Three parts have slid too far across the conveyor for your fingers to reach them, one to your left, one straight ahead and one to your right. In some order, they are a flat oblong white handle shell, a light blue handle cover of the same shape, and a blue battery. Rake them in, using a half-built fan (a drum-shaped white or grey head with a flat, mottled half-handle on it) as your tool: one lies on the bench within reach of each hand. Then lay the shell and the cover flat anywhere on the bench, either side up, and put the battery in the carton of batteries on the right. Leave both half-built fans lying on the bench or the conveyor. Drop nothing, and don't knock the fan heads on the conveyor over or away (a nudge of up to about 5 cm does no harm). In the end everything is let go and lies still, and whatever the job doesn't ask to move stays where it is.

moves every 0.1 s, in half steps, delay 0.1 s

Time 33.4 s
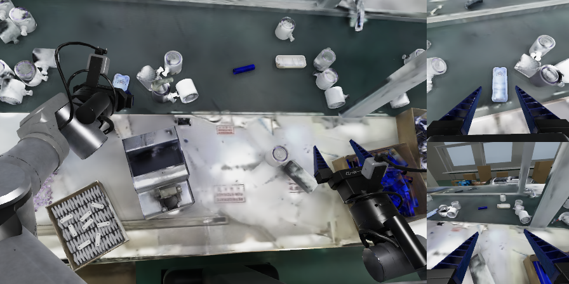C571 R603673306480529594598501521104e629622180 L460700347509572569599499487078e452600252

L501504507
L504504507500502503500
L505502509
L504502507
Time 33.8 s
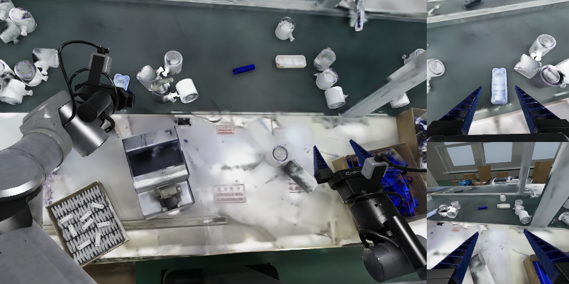C571 R603673306480529594598501521104e629622180 L461700348510572569599500486078e454600255

L505502506500502500500
L505502506
L504502507
L504504507
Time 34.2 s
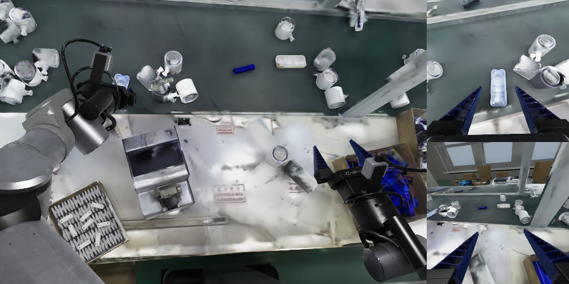C571 R603673306480529594598501521104e629622180 L461701349510572569599500485078e456600257

L502502506
hold
hold
hold
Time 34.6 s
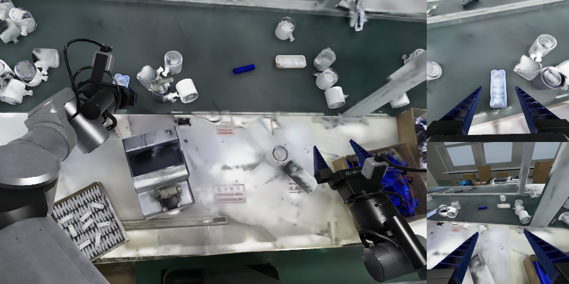C571 R603673306480529594598501521104e629622180 L462701350510572569599500485078e457600258

hold
L503508503
L501514504
L500514503
L496512504
L497512503
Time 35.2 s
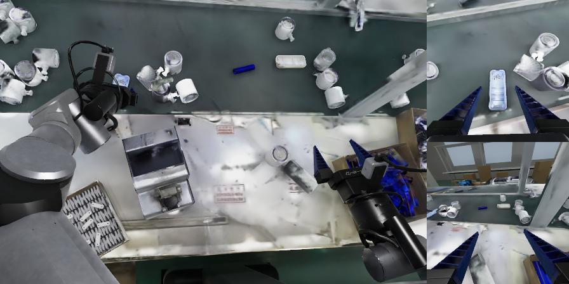C571 R603673306480529594598501521104e629622180 L462704350510572569599500485078e460602260

L499512501
L497510503
L499510501
L497508503
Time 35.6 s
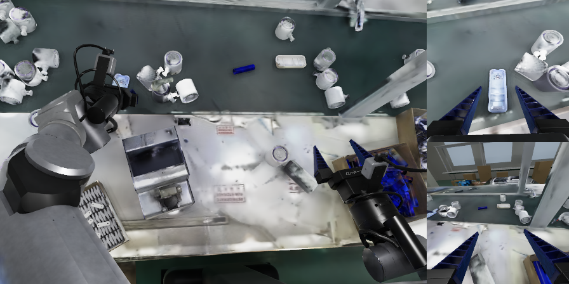C571 R603673306480529594598501521104e629622180 L462706351510572569599500485078e464603261

L499508501
L499506501
L497506500
L499506501
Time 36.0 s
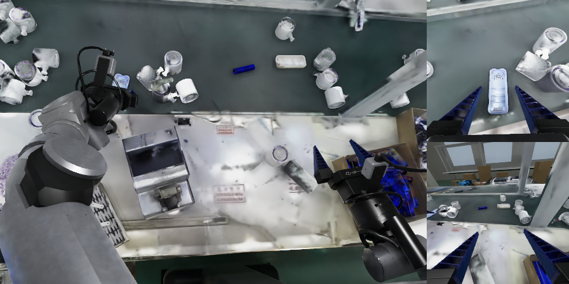C571 R603673306480529594598501521104e629622180 L462708351510572569599500485078e466605262

L499508501
L499504501
L499504501
L499506501
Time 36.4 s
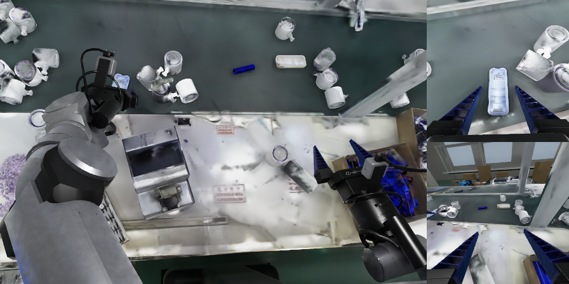C571 R603673306480529594598501521104e629622180 L461709351510572569599500486078e469607262

L500508500e513520491
L497508500e513522491
L497508500
L499504499
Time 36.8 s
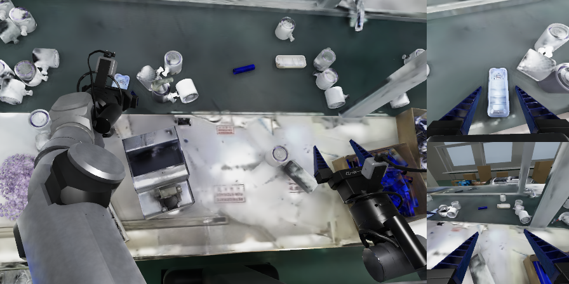C571 R603673306480529594598501521104e629622180 L462710352510572569599500485078e471610261

L497502497500502500460
L497502497500502500460e509510495
L497504497499500501460
L499502499500500500460
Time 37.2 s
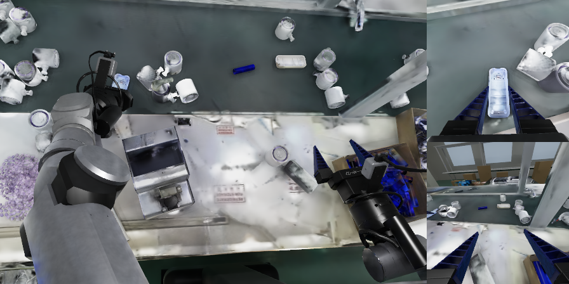C571 R603673306480529594598501521104e629622180 L462710352511572569599500485043e472611261

L499502499500502500460
L499502499500500500460
L499502499499500501460
hold
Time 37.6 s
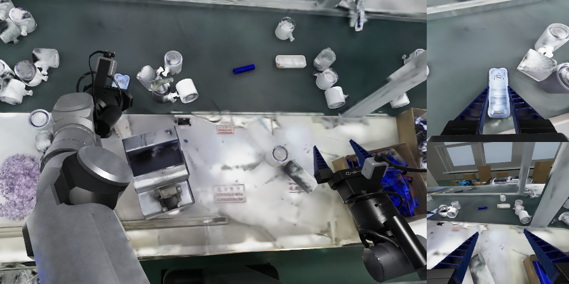C571 R603673306480529594598501521104e629622180 L462710352511572569599500485043e473611261

hold
hold
hold
hold
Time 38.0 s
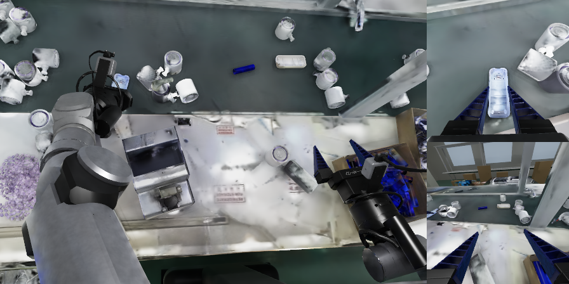C571 R603673306480529594598501521104e629622180 L461710352511572569599500485043e470610261

L501488492
L501474486
L504458465
L505450448
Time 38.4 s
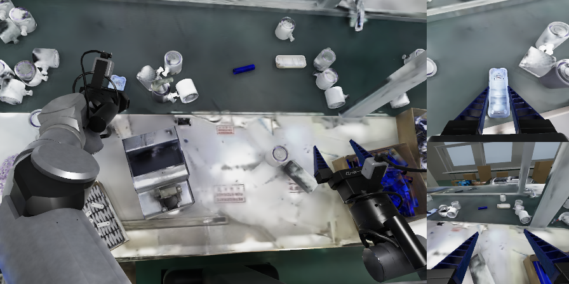C571 R603673306480529594598501521104e629622180 L460707347510573568599502484043e461605257

L498462456502498493490
L502482475
L496494477
L487492477
